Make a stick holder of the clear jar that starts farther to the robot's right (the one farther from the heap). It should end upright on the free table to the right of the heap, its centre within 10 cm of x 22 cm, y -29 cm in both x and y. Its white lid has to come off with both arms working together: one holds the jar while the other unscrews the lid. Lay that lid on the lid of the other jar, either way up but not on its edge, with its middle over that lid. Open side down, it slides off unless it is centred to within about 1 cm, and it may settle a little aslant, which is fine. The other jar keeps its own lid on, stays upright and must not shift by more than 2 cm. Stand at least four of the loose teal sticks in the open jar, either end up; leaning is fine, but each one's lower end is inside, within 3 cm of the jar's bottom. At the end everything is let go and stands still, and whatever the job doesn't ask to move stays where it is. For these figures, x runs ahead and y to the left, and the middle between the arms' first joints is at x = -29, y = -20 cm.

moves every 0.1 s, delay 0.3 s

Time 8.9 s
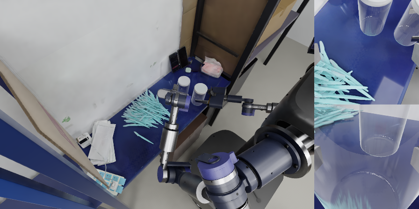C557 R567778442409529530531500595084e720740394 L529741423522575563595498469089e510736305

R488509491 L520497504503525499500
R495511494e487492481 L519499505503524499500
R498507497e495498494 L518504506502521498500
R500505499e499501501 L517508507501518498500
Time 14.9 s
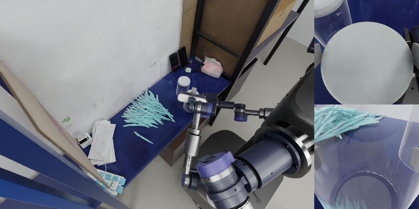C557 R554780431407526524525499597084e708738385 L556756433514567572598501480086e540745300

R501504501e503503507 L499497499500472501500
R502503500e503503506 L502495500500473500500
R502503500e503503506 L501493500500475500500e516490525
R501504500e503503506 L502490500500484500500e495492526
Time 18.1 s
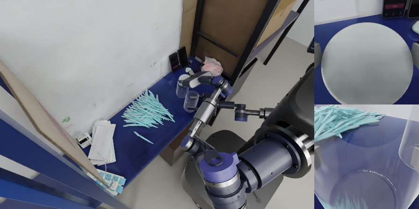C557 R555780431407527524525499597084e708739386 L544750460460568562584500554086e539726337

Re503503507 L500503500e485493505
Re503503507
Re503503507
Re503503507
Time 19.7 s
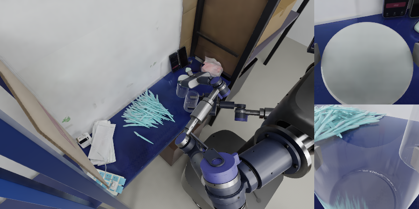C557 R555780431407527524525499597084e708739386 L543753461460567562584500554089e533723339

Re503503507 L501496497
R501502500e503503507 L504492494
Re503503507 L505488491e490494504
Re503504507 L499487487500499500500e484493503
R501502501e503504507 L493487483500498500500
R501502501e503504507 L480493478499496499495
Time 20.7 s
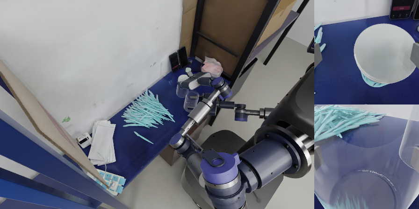C557 R555780431407527524525499597084e708739386 L541745453459567561582499557087e527723338

Re503503507 L459520472498493498491
Re503503507 L462523475498494499491
Re503503507 L465525477498495499491
Re503503507 L467526478498495498491
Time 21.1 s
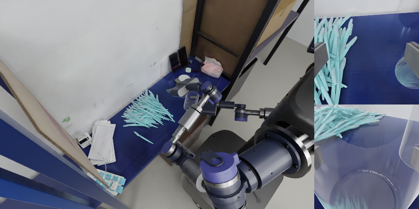C557 R555780431407527524525499597084e708739386 L521751439454572552575500567073e516726328

Re503503507 L467527478498495498491
Re503503507 L472524481499496499491
Re503503507 L475521483499497500491
Re503503507 L483513488499498500491
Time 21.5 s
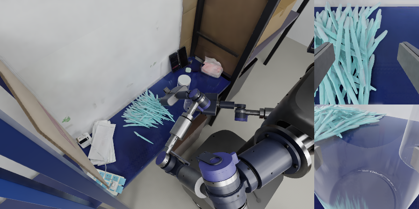C557 R555780431407527524525499597084e708739386 L506761429451574546569500572059e510730317

Re503503507 L490508493499498499491e502504492
Re503503507 L496504497500499500491e504503496
Re503503507 L500502499500500500491
Re503503507 L500500500500500500491
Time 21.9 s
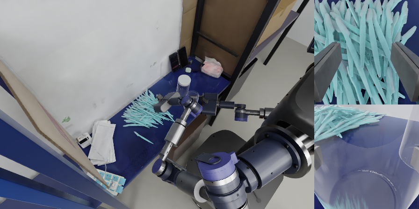C557 R555780431407527524525499597084e708739386 L497768423450575544566501575047e506731310

Re503503507 L500500500500500500491
Re503503507 L500500500500500500491
Re503503507 L500500500500500500491
Re503503507 L500500500500500500491
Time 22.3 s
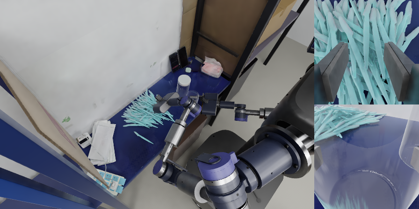C557 R555780431407527524525499597084e708739386 L496769422450575543565500576032e507732309

Re503503507 L500500500500500500492
Re503503507
Re503503507
Re503503507
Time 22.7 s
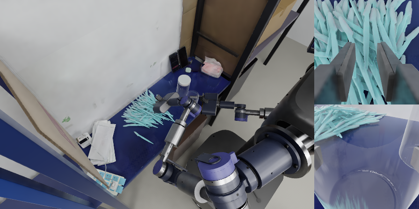C557 R555780431407527524525499597084e708739386 L496769422450575543565500576020e507732309

Re503503507
Re503503507 L499503501
Re503503507 L498506502
Re503503507 L497512503
Re503503507 L496517504
Re503503507 L496517502
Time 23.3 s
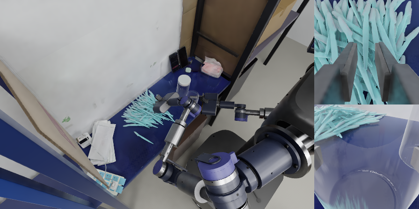C557 R555780431407527524525499597084e708739386 L496770422450575543565500576017e507732309

Re503503507 L497515501499501500500
Re503503507 L499513501
Re503503507 L500511501
Re503503507 L500508500
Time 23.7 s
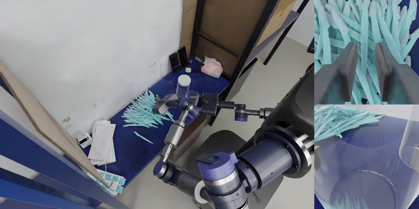C557 R555780431407527524525499597084e708739386 L494776424450575543566500575017e507733308

Re503503507 L500505499
Re503503507 L500502500500500500483
Re503503507 L500501500500500500483
Re503503507 L500500500500500500494
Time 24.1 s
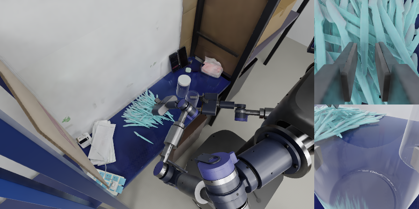C557 R555780431407527524525499597084e708739386 L494780424451576543566500575017e508733307

Re503503507 L501500500500500500494
Re503503507 L500500500500500500494
Re503503507
Re503503507
Re503503507
Re503503507
R501502500e503503507
Re503503507
Re503503507
Re503504507
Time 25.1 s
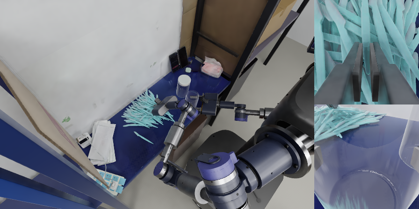C557 R555780431407527524525499597084e708739386 L494781424451576543566500575006e508733307

Re503504507 L501498499
R501502501e503504507 L501496499
Re503504507 L503489498
Re503503507 L506482496500499499494
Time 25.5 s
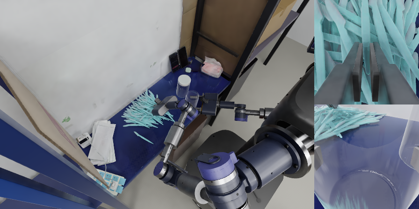C557 R555780431407527524525499597084e708739386 L494781424451576543566501575006e508733307

Re503503507 L513472496500497496494
Re503503507 L520464497500495493494
Re503503507 L530456503500490488494
R501502500e503503507 L537453506500487483494
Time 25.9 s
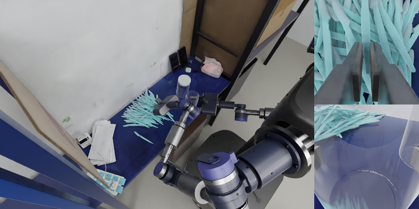C557 R555780431407527524525499597084e708739386 L496776422451577542565500576006e509733309

Re503503506 L542451510500485480494
Re503503507 L545451511499483478494
Re503503507 L547450512499482476494
R501502501e503504507 L547451510499481475494
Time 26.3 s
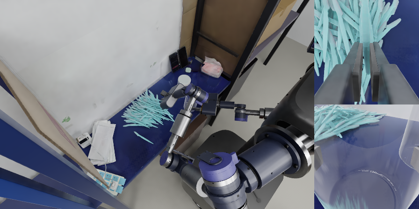C557 R555780431407527524525499597084e708739386 L509758422461586534550488586006e516730322

R501502501e503503507 L549452510499480473494
Re503503507 L550453509499479472494e519471534
Re503503507 L548458509499479472494e512476525
Re503503506 L545462509499479471494
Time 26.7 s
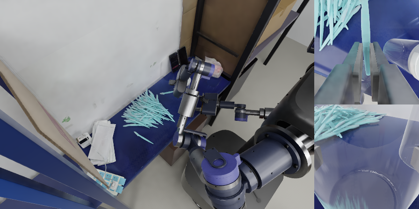C557 R555780431407527524525499597084e708739386 L528737427487596525515477596006e530720342

Re503503507 L537477507499479473495
Re503503506 L532490506499481475495
Re503503507 L522509504500486480495e498518485
Re503503507 L513526502500491487495e496524478
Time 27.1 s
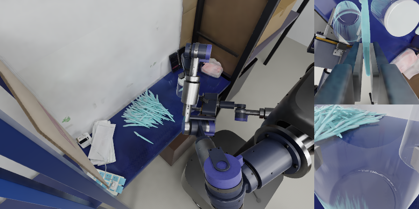C557 R555780431407527524525499597084e708739386 L548721430520594526473480594006e538712352

R501502500e503503506 L505539500499494493495
Re503503507 L502546499499498498495
Re503503507 L501547499e488521474
Re503503507 L500547499e482519474
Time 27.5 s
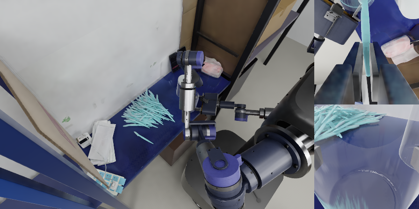C557 R555780431407527524525499597084e708739386 L557726432539586532451490587006e539718347

Re503503507 L499542499
Re503503507 L500537498
Re503503507 L500528499e485508485
Re503503507 L500520499e479504488
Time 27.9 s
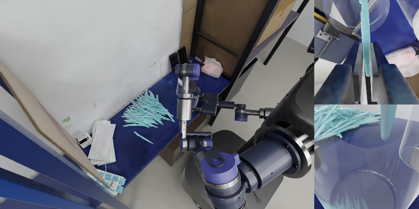C557 R555780431407527524525499597084e708739386 L557743433539586532450491586006e536726338

R500502500e503503507 L499513499
Re503503507 L498508500
R501502501e503504507 L500503500e490499497
R501502501e504504508 Le490499498
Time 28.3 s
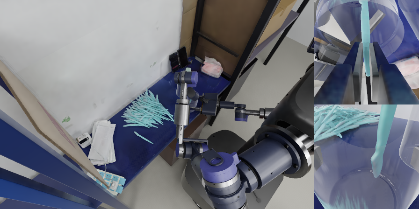C557 R555780431407527524525499597084e708739386 L556756432539586532450491586006e531730331

Re503503507
Re503503507
Re503503507
Re503503507
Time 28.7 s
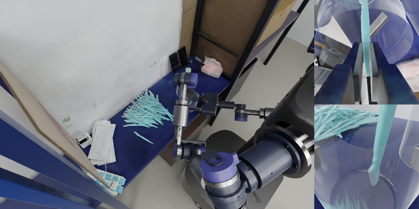C557 R555780431407527524525499597084e708739386 L557758432540586531450492586006e529730330

R501502500e503503507
Re503503507
Re503503507
Re503504507
R501502501e503504507 L500500500500500500514
R501502500e503503507 L500500500500500500511
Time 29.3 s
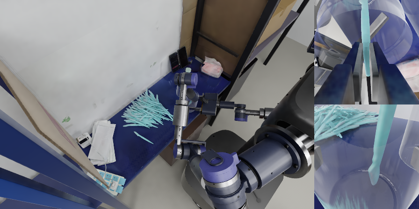C557 R555780431407527524525499597084e708738386 L557758432539586531450492586006e529730330

Re503503507
Re503503507
R501502501e503504508
R501502501e503504508
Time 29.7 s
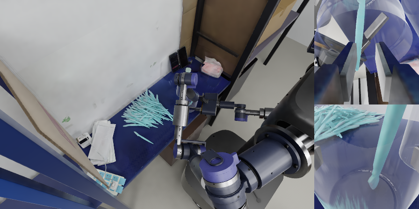C557 R555780431407527524525499597084e708739386 L557758432539586531450492586017e529730330

Re503503507 L499496500
Re503503507 L498492500
Re503503507 L493485499500502502500
Re503503507 L489479498500504505500e476486509
